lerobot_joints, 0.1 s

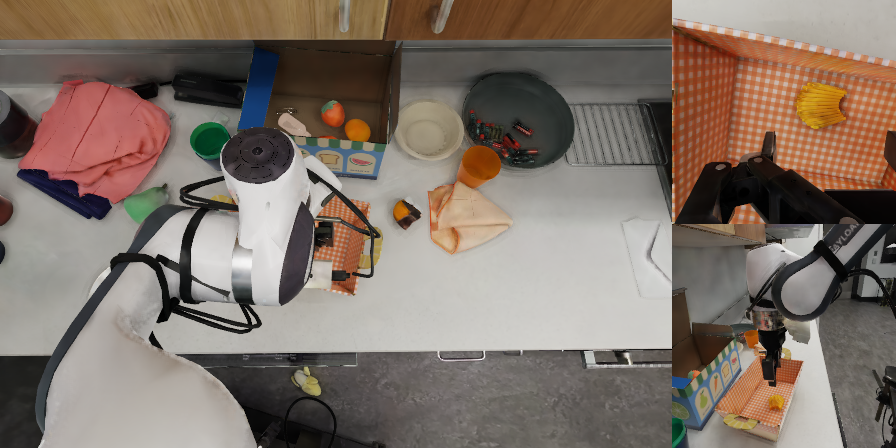R joints 12 15 0 -121 -1 137 -3, 562 116 121, 0 -1 -100, -25 97 0, 80. Camera 416 -4 795, 29 9 -95, 30 -96 1
{"j1.pos": 12.0, "j2.pos": 15.4, "j3.pos": -0.4, "j4.pos": -121.2, "j5.pos": -0.8, "j6.pos": 136.9, "j7.pos": -2.5, "grip.pos": 92}

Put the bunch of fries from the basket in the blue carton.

{"j1.pos": 12.2, "j2.pos": 18.7, "j3.pos": -0.1, "j4.pos": -120.9, "j5.pos": -0.4, "j6.pos": 139.3, "j7.pos": -2.3, "grip.pos": 91}
